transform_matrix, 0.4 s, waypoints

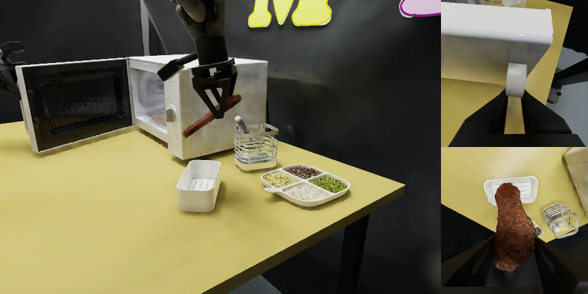R 533 -171 191, 13 -12 -98, 70 71 1, 66. L 226 365 169, 34 -64 -69, -88 -47 0, 22. Camera 176 -694 332, 53 78 -33, 83 -56 0
right matrix: -0.698 0.704 0.132 0.533 0.694 0.711 -0.115 -0.171 -0.175 0.011 -0.984 0.191; gripper: 0.066
left matrix: 0.326 -0.884 0.336 0.226 -0.613 -0.468 -0.637 0.365 0.720 0.001 -0.694 0.169; gripper: 0.022

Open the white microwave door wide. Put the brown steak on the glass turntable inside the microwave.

right matrix: -0.698 0.705 0.130 0.532 0.694 0.709 -0.120 -0.171 -0.177 0.006 -0.984 0.189; gripper: 0.026
left matrix: 0.301 -0.906 0.298 0.222 -0.641 -0.424 -0.640 0.422 0.706 0.002 -0.708 0.170; gripper: 0.000
